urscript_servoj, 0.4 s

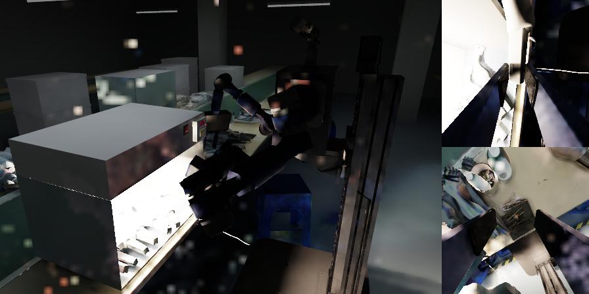R joints -63 131 78 -94 -44 115 39, 430 -84 168, 22 -8 -97, -56 -82 -6, 54. L joints 22 25 15 -147 -24 55 -8, 312 245 108, 45 -41 -79, -88 -8 -46, 22. Camera -123 1132 653, 35 -87 -34, -93 -38 0
servoj([-1.1059, 2.2796, 1.3644, -1.6477, -0.7611, 2.0148, 0.6823]) # right
rq_move(96) # right
servoj([0.3801, 0.4429, 0.2691, -2.5576, -0.4121, 0.9618, -0.1359]) # left
rq_move(189) # left

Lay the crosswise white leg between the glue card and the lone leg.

servoj([-1.0380, 2.3502, 1.4241, -1.5227, -0.8017, 2.0163, 0.8119]) # right
rq_move(94) # right
servoj([0.3889, 0.5695, 0.2309, -2.5523, -0.4510, 1.0881, -0.2445]) # left
rq_move(255) # left
